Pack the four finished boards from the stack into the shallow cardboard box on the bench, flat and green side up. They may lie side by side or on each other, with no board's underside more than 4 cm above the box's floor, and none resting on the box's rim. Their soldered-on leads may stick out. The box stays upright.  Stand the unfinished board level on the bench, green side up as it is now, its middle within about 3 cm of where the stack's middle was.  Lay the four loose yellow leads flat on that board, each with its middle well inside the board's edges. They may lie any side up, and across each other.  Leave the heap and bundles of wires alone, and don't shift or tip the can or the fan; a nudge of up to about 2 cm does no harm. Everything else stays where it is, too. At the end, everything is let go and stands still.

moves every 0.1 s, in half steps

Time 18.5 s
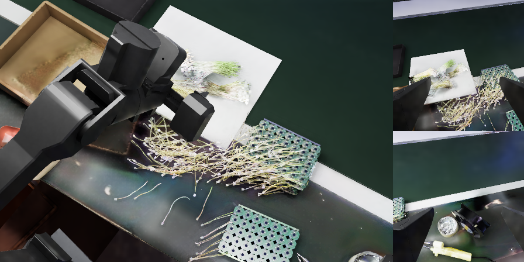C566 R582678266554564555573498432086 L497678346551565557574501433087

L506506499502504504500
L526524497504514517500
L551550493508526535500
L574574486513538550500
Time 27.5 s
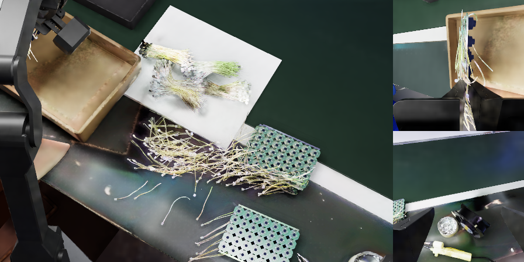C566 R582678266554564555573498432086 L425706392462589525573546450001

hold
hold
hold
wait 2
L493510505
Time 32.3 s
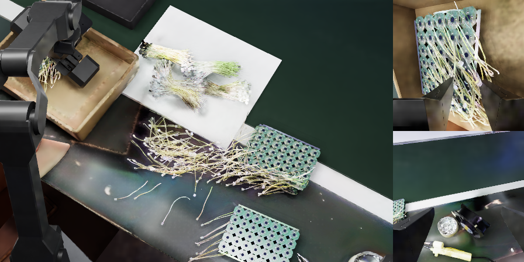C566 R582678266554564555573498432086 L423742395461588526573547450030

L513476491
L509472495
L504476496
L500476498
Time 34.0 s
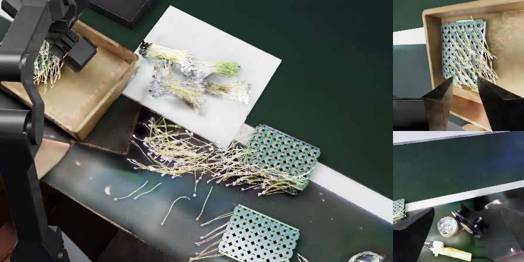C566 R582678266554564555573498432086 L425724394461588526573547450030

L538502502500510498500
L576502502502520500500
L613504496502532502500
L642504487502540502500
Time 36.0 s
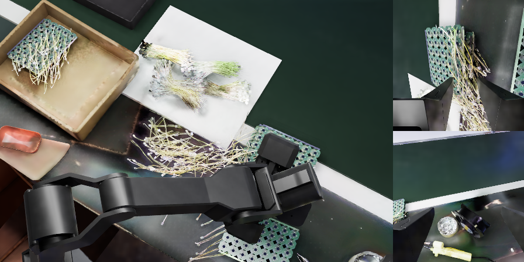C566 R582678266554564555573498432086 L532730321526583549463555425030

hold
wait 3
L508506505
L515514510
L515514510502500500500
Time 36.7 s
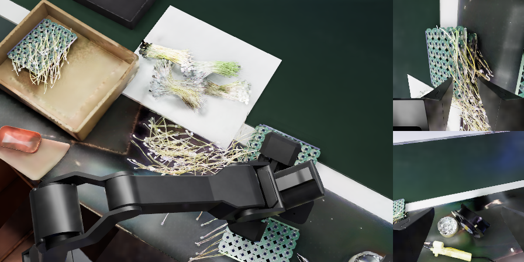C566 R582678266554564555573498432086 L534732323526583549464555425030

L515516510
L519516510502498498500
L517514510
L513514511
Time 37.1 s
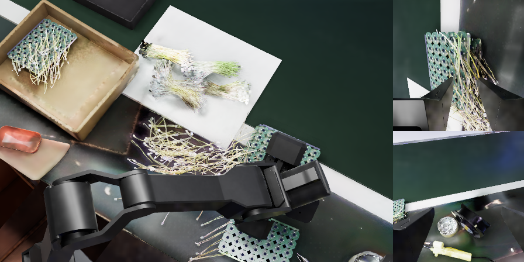C566 R582678266554564555573498432086 L537735324526583550465556425030

L515518514
L513520513
L509518513
L505516509502500500486
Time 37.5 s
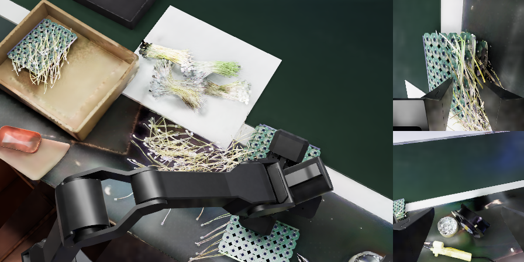C566 R582678266554564555573498432086 L539738327526582550465557425025

L503518506500500502486
L502514502500500502481
L502498502502500500487
L498500502500500500490
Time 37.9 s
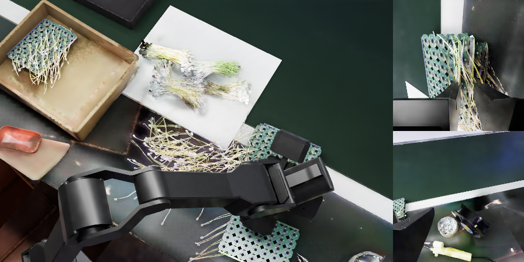C566 R582678266554564555573498432086 L540739327526582551465557426010

L498504502500500502491
L498504500500500502491
L498490500
L496480500
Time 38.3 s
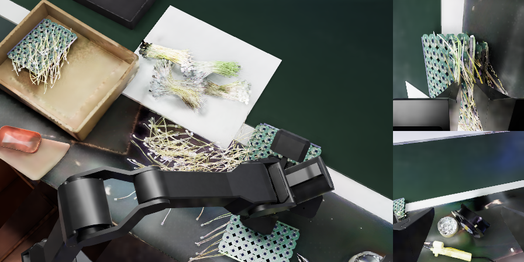C566 R582678266554564555573498432086 L539738327526582551465557426009

L498476502
L501476506500500500492
L503474508500500500493
L503476508500500500494
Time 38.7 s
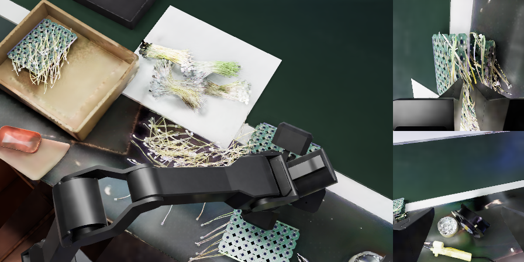C566 R582678266554564555573498432086 L540733328526582551465557426006

L505478509
L505478513
L505478513
L505480513
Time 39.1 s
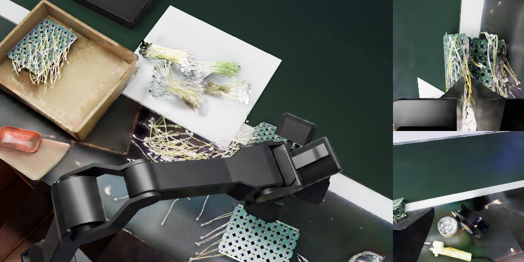C566 R582678266554564555573498432086 L541729331526582551465557426004

L506480515
L506480515
L506480517
L508480517
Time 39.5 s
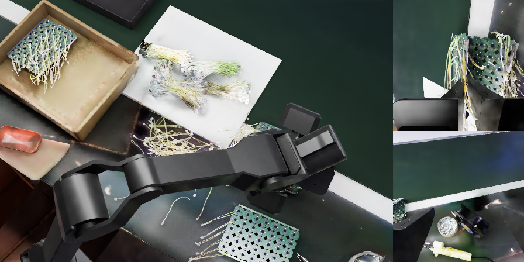C566 R582678266554564555573498432086 L542725334526582550465557425002

L508482515
L505478509
L501474506
L502470504
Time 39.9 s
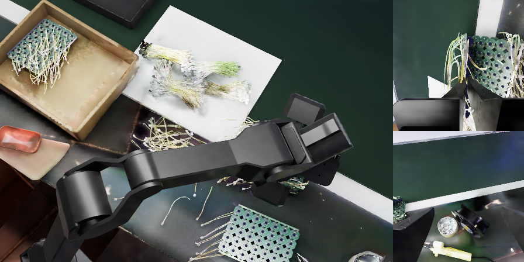C566 R582678266554564555573498432086 L543721336526583550465556425001

L501468506
L501476506
L502476502
L500474500
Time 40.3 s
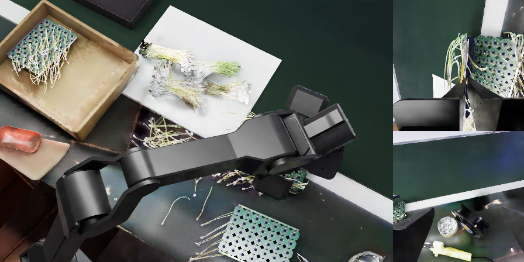C566 R582678266554564555573498432086 L543716337526583550465556425001

L500470498
L498470500
L500466500
L500468500
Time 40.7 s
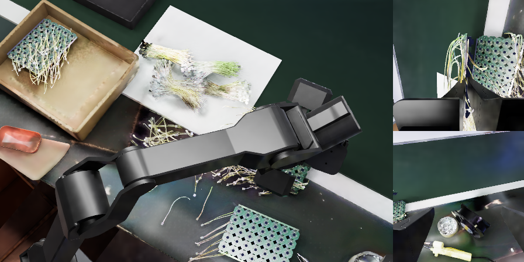C566 R582678266554564555573498432086 L543711337526583550465556425001

L500474500
L500488500
hold
hold
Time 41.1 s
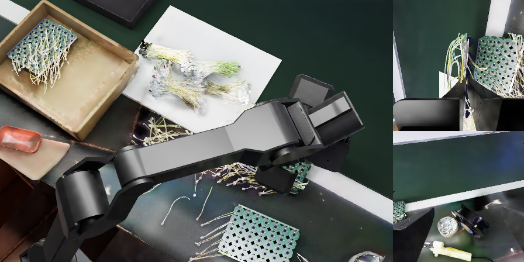C566 R582678266554564555573498432086 L543707337526583550465556425001

hold
L495500510500496500499
L480500536500488500499
L460498570498478500499
L437498604496466502499
L412498627496458502499
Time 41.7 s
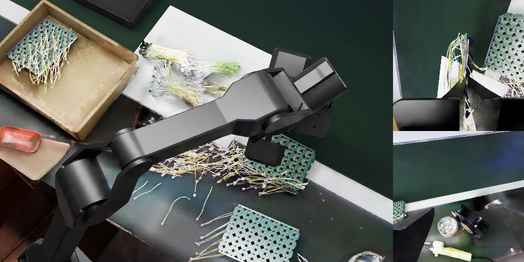C566 R582678266554564555573498432086 L534707352516584553478555419001

L384498642496450502499
L355494647496442502499
L332498643494438501499
L311496635494434499499
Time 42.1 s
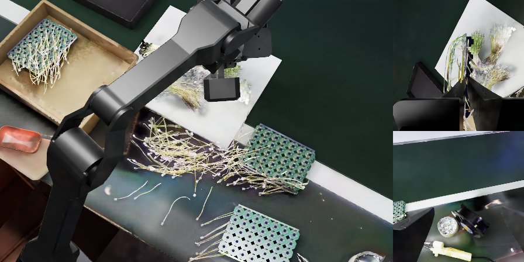C566 R582678266554564555573498432086 L504707381494586551512552415001

L292498619494434499499
L285498596494434499499
L285500571494436499499
L292498548494440499499
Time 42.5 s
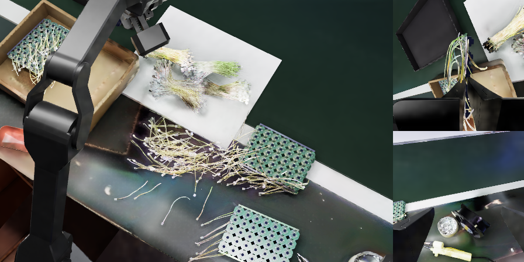C566 R582678266554564555573498432086 L462706399473588540549548427001

L306498527496446500499
L330498510496452500499
L361498499498460500499
L396500495498470498499
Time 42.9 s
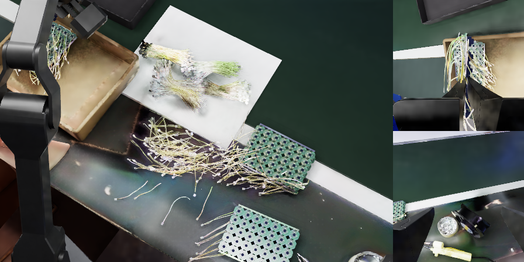C566 R582678266554564555573498432086 L430706402462589527570546445001

L438500495498484500499
L478500498500494500499
hold
hold
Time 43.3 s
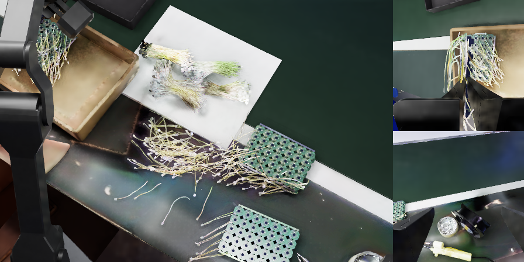C566 R582678266554564555573498432086 L426706401461589525572546448001

hold
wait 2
L494508503
L491522507
L491522507
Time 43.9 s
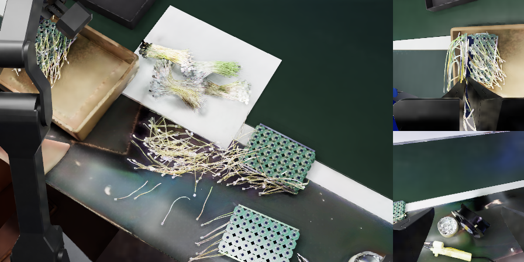C566 R582678266554564555573498432086 L424709402461589525573546449001

L493522507
L491524509
L493524507
L491524507
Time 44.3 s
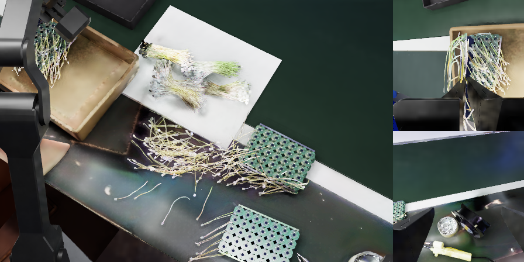C566 R582678266554564555573498432086 L422713403461589525573546449001

L491526507
L493524507
L493524507
L491526509500498500499
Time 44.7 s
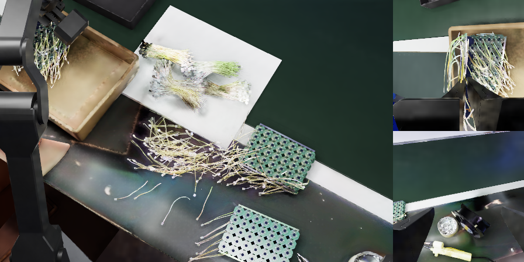C566 R582678266554564555573498432086 L421717405461589525573546449001

L493522505
L494516503
L494514503
L495514506
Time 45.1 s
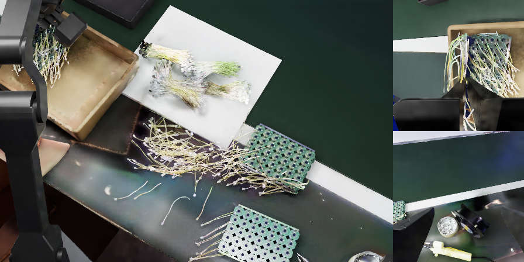C566 R582678266554564555573498432086 L419721405461589525573546450001

L493516505
L498512504498502500529
L500506500498502500530
L502504500498500500523
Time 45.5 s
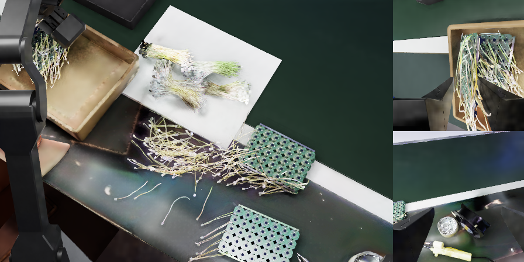C566 R582678266554564555573498432086 L418722406461589525573546449031

hold
hold
hold
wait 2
L505510494
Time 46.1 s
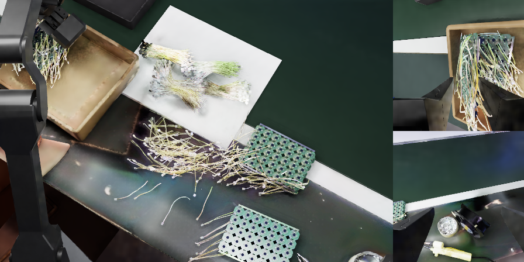C566 R582678266554564555573498432086 L419722406461589524573546449030

L509520493
L511526491
L511526493
L511526493
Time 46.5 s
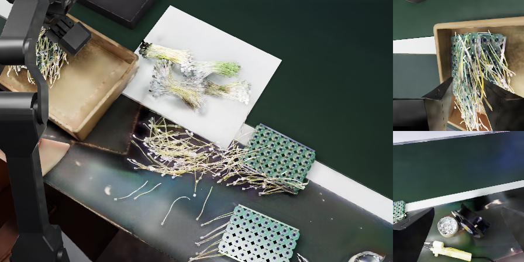C566 R582678266554564555573498432086 L421727404461589524573546449030

L511526493
L511528493
L509528493
L509528493
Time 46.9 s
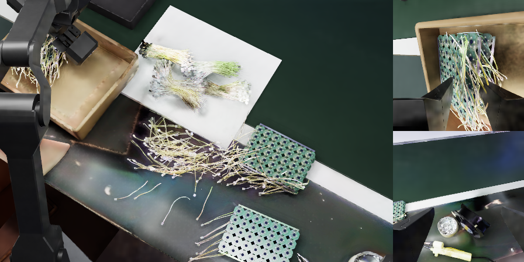C566 R582678266554564555573498432086 L423733402461589524573546449030

L507524493
L507526495
L504526496
L507516495
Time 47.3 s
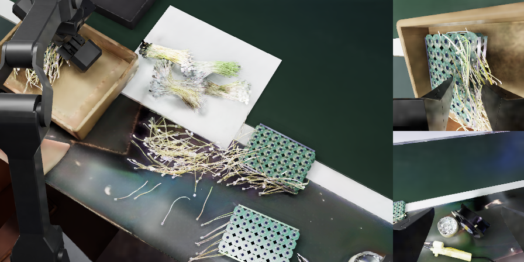C566 R582678266554564555573498432086 L424738401461589524573546449030

L507508495
L509490493
L513478491
L509470493
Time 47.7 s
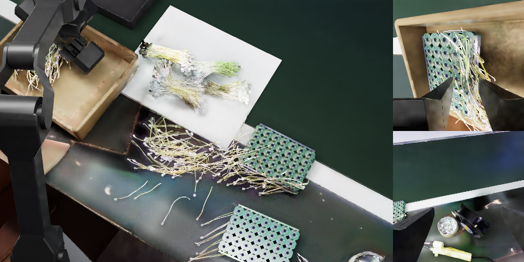C566 R582678266554564555573498432086 L426736400461589524573546449030

L504468496
L502470498
L502470500
L500470500
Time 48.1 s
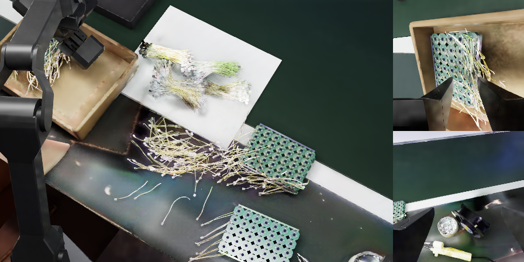C566 R582678266554564555573498432086 L426731399461589524573546449030

L500468500
L500468498
L500472498
L500484500
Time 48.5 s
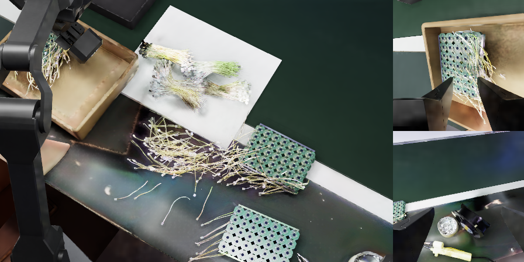C566 R582678266554564555573498432086 L426725399461589524573546449030

L500492500
L500498500
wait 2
L510500501500502500500
L538500500500510500500
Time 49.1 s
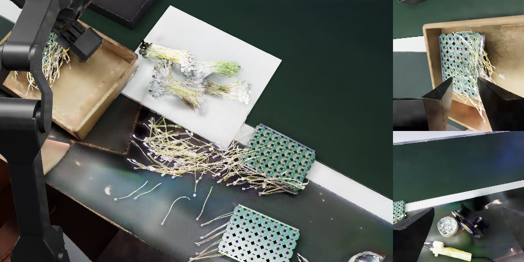C566 R582678266554564555573498432086 L428725399461589524572546448030

L577502496502522500500
L614506490502532502500
L643506481502542502500
L667508466500548502500
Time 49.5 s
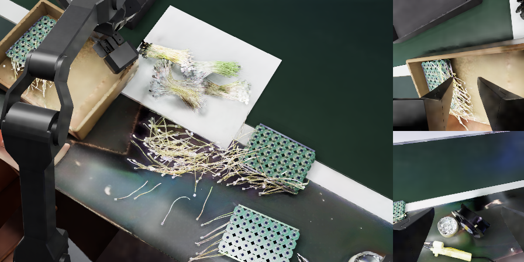C566 R582678266554564555573498432086 L452726396467588534557547433030

L683508447502556502500
L691510424502560502500
L692514402502564502500
L684512383502564502500
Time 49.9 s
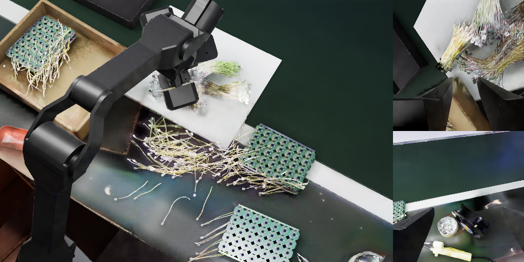C566 R582678266554564555573498432086 L489728379483587546524549416030

L669514365502564502500
L651514353504564502500
L629512347504562502500
L607512349504558502500
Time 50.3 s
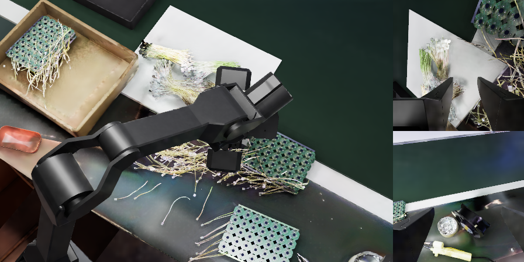C566 R582678266554564555573498432086 L517730350504586550485550415030

L582512358502552502500
L562510374502544500500
L544508394502536500500
L529508421502528500500
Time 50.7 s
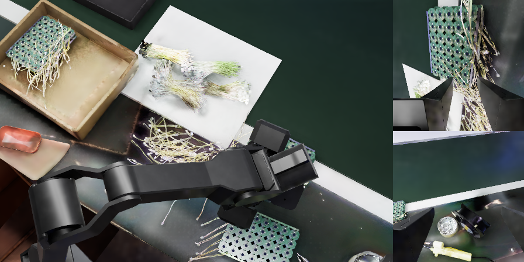C566 R582678266554564555573498432086 L528732328517586549463551423030

L515504455502516500500
L504502484500506500500
hold
hold
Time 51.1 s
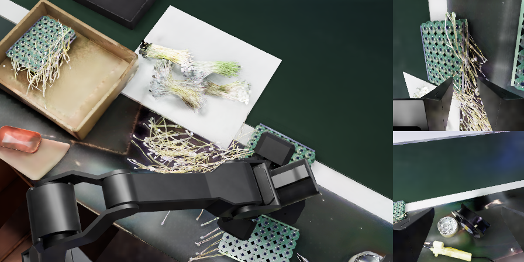C566 R582678266554564555573498432086 L529733323520585548457552426030

hold
hold
L505508507
L509516513502502498500
L510518519
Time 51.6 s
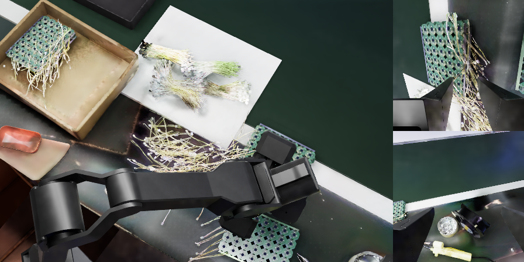C566 R582678266554564555573498432086 L530734324521585548457552426030

L510520519500500496500
L510522519
L508522519
L508520517
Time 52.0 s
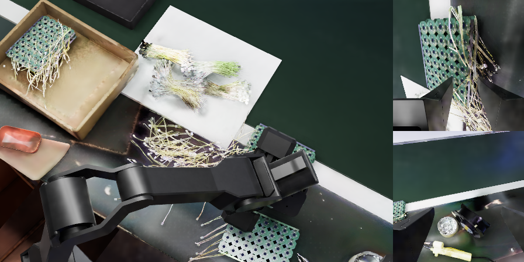C566 R582678266554564555573498432086 L532739328522585548458553426030

L508522517
L507522513502500498488
L503520506502500498488
L502512504500500500480
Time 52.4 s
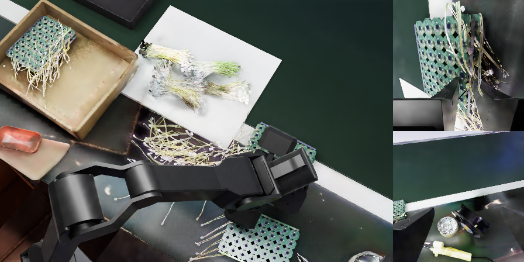C566 R582678266554564555573498432086 L533742330524584550459555427014

L500506502500500502484
L498504500500500502488
L498506500498500502488
L498506500498500502488
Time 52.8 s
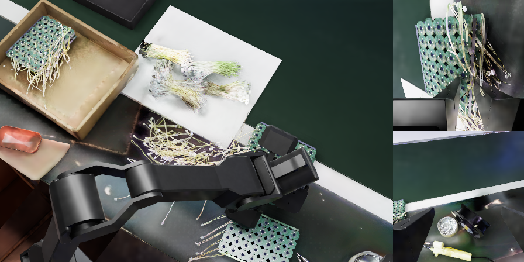C566 R582678266554564555573498432086 L533742331524583550459555427013

L496494500
L498482500
L500478500
L500476502
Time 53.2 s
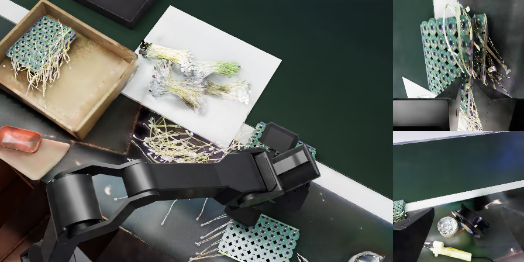C566 R582678266554564555573498432086 L533739331523584549459554427010

L504472504500500500490
L504474504500500500491
L505474507500500500492
L507472511500500498493
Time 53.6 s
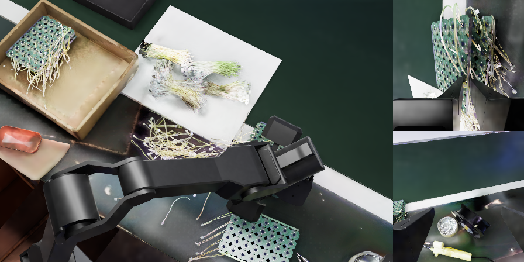C566 R582678266554564555573498432086 L534734332522584549459553426007

L509474511500500498494
L509476513
L508474515
L509476513
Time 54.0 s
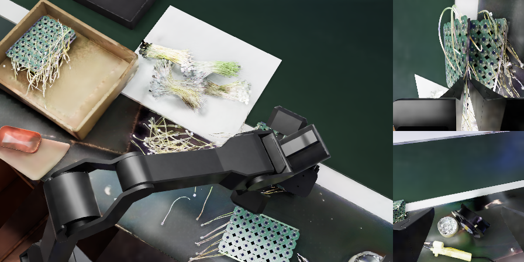C566 R582678266554564555573498432086 L535730334523584548459553426004

L508478515
L510478517
L510478515
L509478513
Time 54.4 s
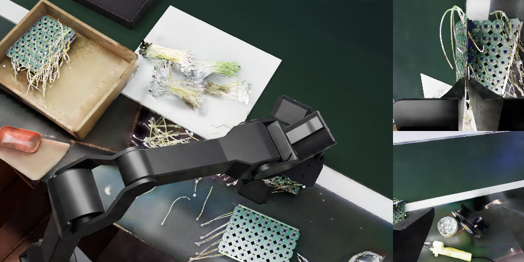C566 R582678266554564555573498432086 L537726337523585548459553426002

L506474515
L509474513
L505472509
L502470504
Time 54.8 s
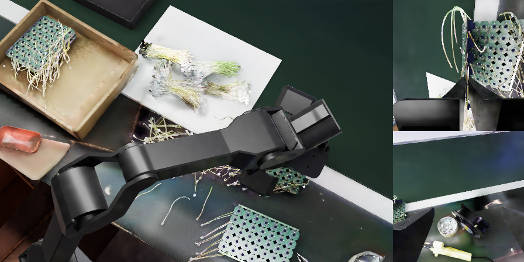C566 R582678266554564555573498432086 L538721339523585548459553426001

L500466500
L502464500
L500468502
L500466502
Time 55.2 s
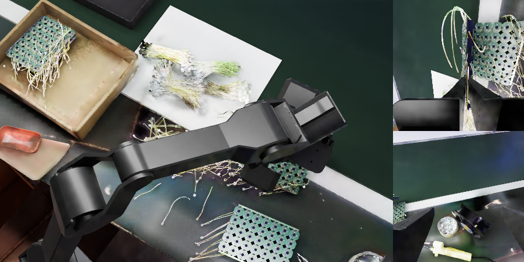C566 R582678266554564555573498432086 L538715339523585548459553426001

L500472500
L502484500
L502492500
L502496500
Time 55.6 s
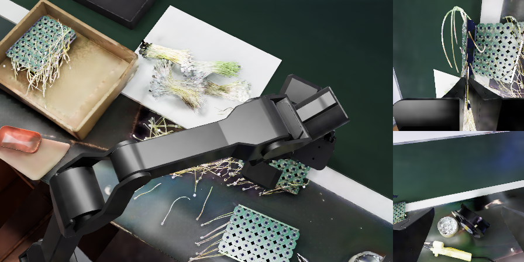C566 R582678266554564555573498432086 L538713339523585548459553426001

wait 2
L500496502
hold
L495498508
L481498526500500502499
L462496552497500506499
